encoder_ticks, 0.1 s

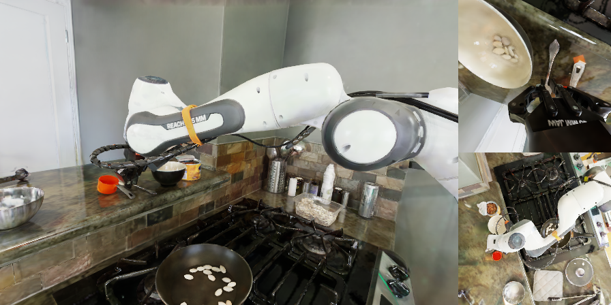R joints 12 49 1 -55 -13 131 -4, 868 158 189, 45 -7 -89, -32 92 -23, 22. Camera 225 489 444, 61 -77 -20, -77 -63 7
2181,2609,2061,1417,1896,3535,2006,22

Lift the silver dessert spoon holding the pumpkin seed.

2181,2609,2061,1417,1896,3535,2006,20
